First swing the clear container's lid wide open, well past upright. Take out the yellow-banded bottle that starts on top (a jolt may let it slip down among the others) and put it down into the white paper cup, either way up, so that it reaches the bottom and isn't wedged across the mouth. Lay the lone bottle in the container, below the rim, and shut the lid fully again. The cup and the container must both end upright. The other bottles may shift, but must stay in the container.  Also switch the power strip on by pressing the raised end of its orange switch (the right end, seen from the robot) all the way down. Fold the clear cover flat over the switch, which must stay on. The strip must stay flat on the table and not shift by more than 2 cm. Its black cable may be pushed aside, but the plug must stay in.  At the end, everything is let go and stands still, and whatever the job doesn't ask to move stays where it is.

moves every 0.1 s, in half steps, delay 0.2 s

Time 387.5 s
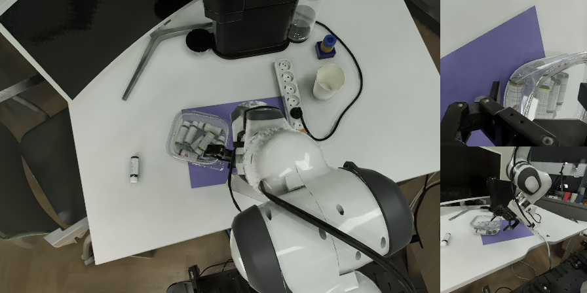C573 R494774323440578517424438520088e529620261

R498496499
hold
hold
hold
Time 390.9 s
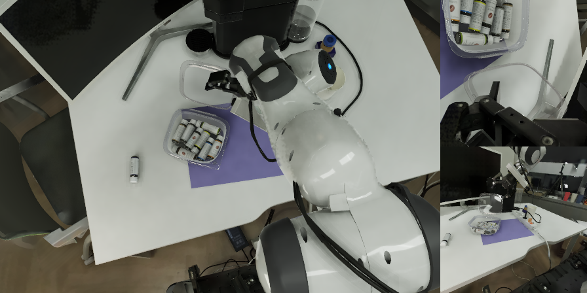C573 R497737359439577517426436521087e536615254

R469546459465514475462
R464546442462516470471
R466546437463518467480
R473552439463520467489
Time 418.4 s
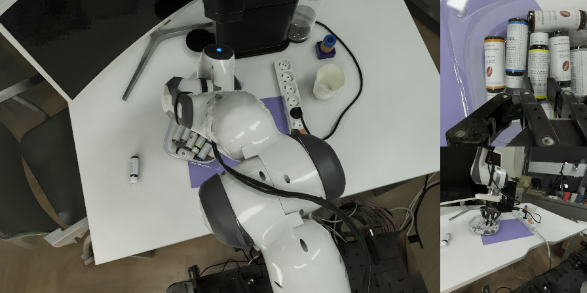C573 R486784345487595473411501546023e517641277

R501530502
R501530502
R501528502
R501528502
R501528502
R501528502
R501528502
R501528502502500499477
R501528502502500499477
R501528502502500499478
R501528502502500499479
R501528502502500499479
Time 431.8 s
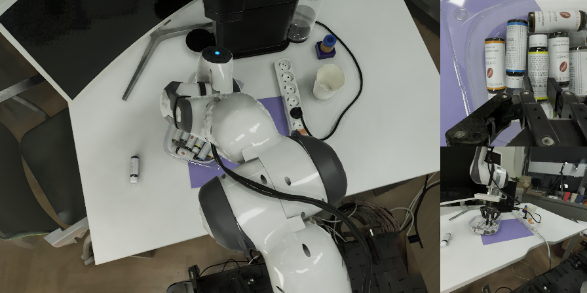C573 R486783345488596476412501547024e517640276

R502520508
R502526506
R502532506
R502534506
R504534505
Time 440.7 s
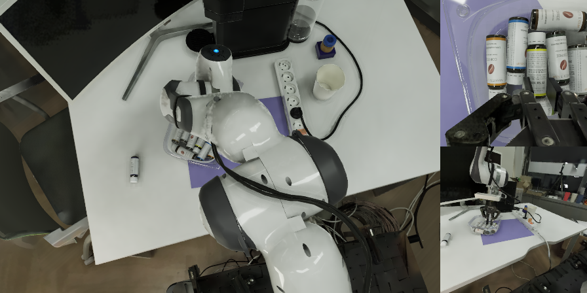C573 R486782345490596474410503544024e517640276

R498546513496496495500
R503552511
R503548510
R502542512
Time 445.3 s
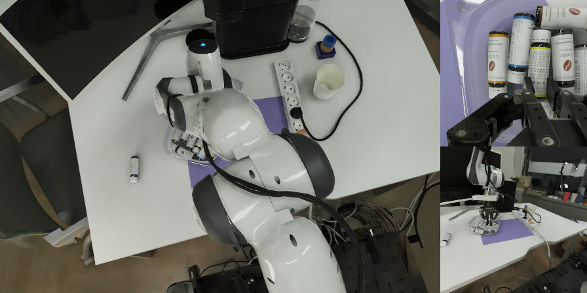C573 R486785346498595470410511541021e514645278

R492606502516502499490
R492606502515500500490
R492606502513500500490
R494606502512500498490
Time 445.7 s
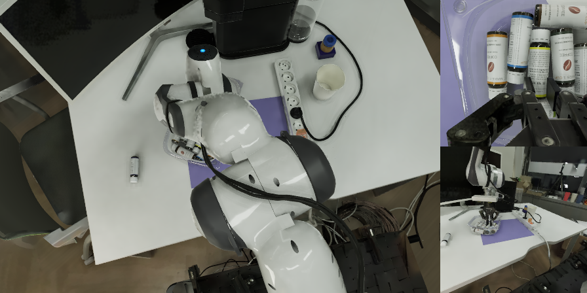C573 R486785346498597475410509543021e514643277

R494606502510500499490
R494606502510500499490
R496590501506500500490
R498574499500500500490
R498558499
R498544499
R498530499
R499516498
R499508498
R499500498
R499494496
R499488496
R499484496
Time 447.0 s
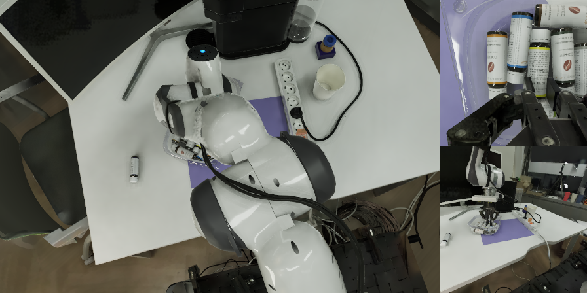C573 R486784346498597475410509543021e514642276

R501480496
R503476495
R504474493
R504472493
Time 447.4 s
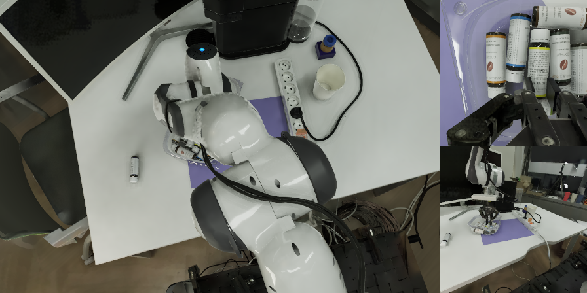C573 R486783346498597475410509543021e514641276

R506472492
R505470490
R505470490
R507478488
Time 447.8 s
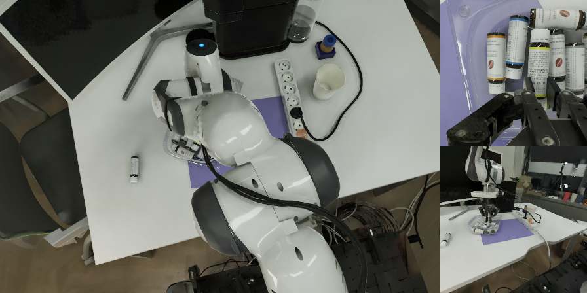C573 R486779347497597475410509543021e515640275

R507486488
R506494486
R506498486
R506500486
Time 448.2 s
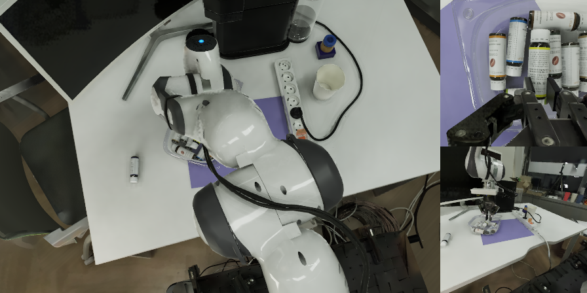C573 R485776347497597475410508543021e515638274

R507500488
R505498490
R503498495
hold
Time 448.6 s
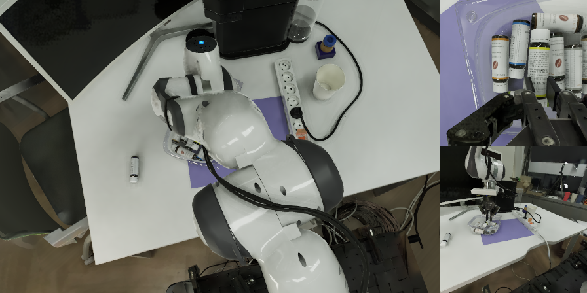C573 R486776346498597475410509543021e515638273

hold
hold
R499502502
R499504502
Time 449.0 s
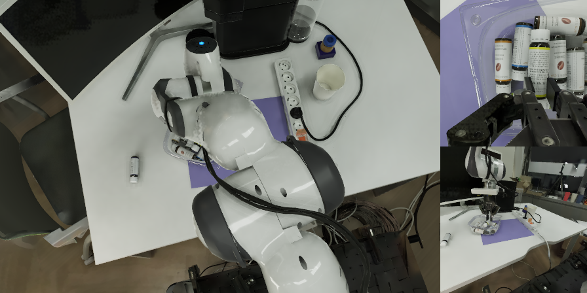C573 R486775345498597475410510543021e515637273

R499502502
R499502504
R499502502
hold
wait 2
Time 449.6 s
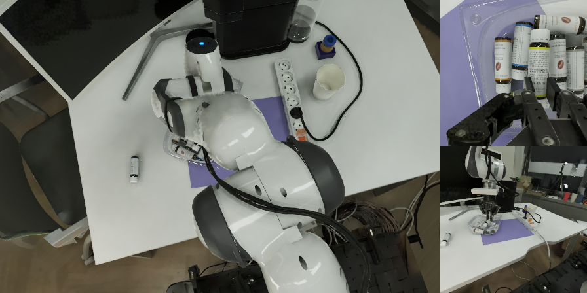C573 R486775346498597475410509543021e515637272

R500472500
R501442498
R517410501505500496490
R536388502507502494490
R572384512517506487490
R602390519525510480490
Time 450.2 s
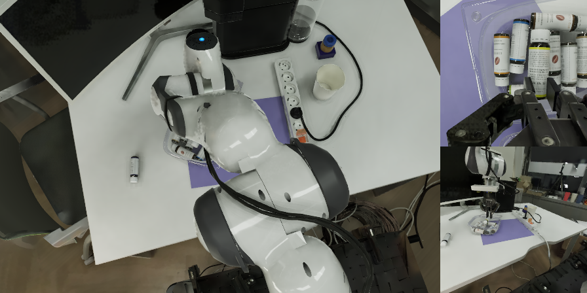C573 R487769348498598478410508543021e516633270

R621400526530514476490
R624410531536514474490
R611428527533514478490
R595442524530512481490
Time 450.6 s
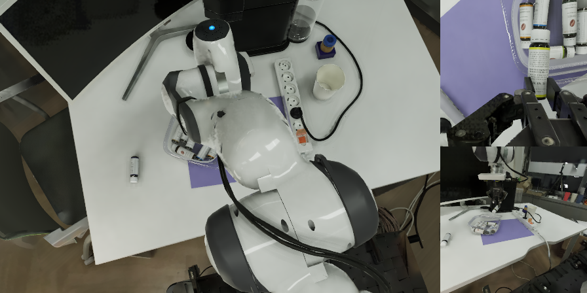C573 R502753354507599492413510548021e521624262

R582452523526510484490
R560466518519508488490
R561472521519508488490
R566474526521508487490
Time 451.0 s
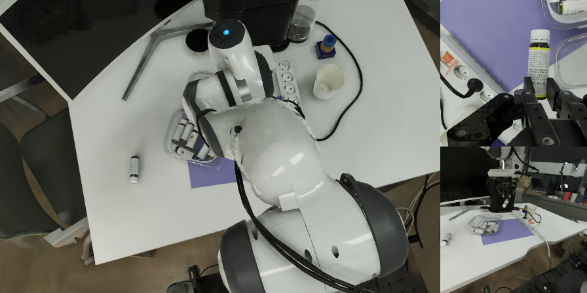C573 R517744359517598506416511554021e525618255

R579474533524510484490
R564480525519508488490
R564484527519508488490
R570486531521508487490
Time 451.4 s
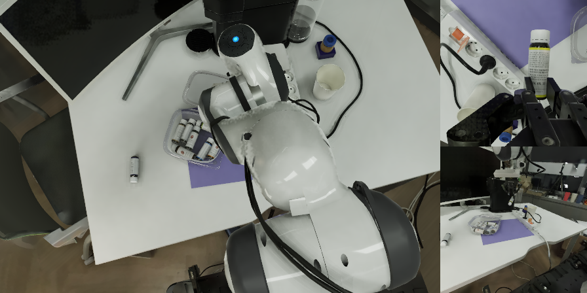C573 R528741363524596516419511558021e527616254

R580488536525508486490
R566490530519506488490
R568498532519508488490
R570502539521508487490
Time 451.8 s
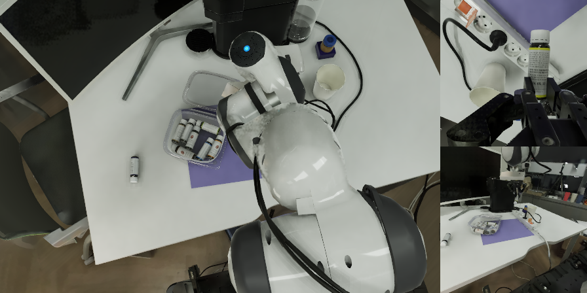C573 R539739367531592525422509561021e528616253

R581506547524508484490
R567510540519506486490
R569512542519506486490
R573512547520506483490
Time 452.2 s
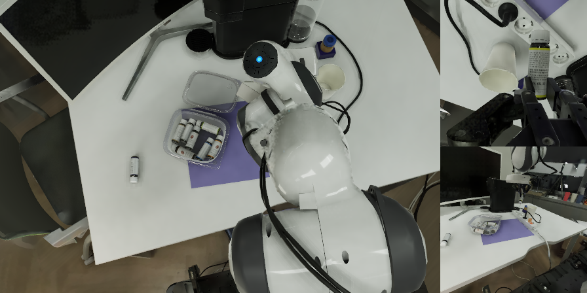C573 R550738371536587533424507565021e528617255

R585510552524508482490
R570508546520506483490
R571508549520506483490
R571506554521506481490
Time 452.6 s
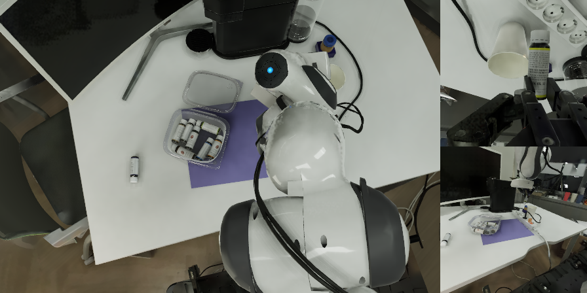C573 R560740375542581540427504568021e524620258

R572504558521506481490
R568504559520504482490
R548502555516502483490
R540500550514502483490
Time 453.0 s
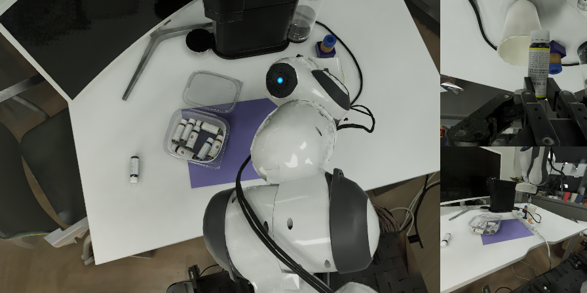C573 R571741378547576545430502571021e519625263

R533496548512500486490
R531494547511500486490
R530494543511500488490
R527494542509500489490
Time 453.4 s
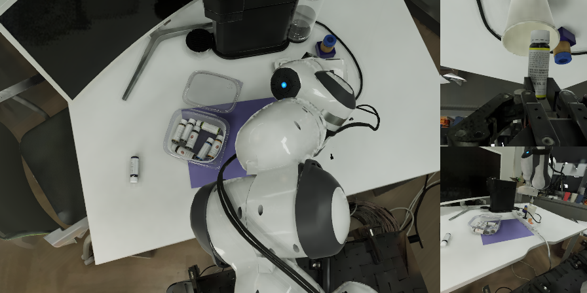C573 R577742381551571548431501572021e513632267

R524496539509500489490
R522496539509500489490
R520496538509500489490
R517496537508500491490
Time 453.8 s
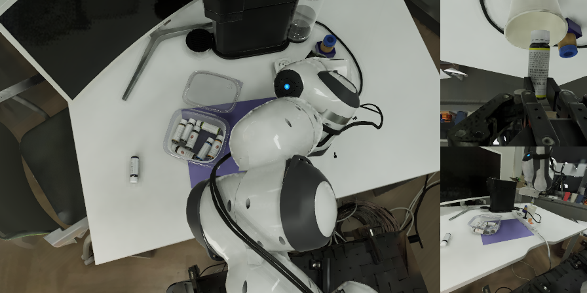C573 R580743382553568550432500573021e511635269

R510496534506500492490
R505494532504498493490
R503492530505498494490
R505492530505498494490
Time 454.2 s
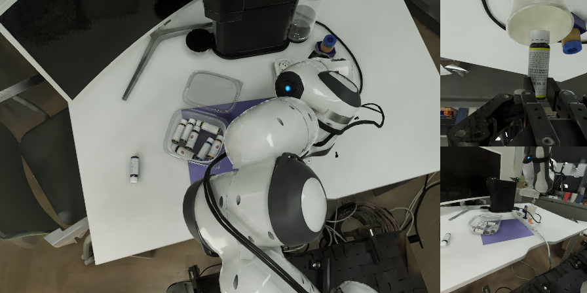C573 R582743383555566551432500573021e509638270

R504492528505500494490
R503496524
R503500518
R503502510
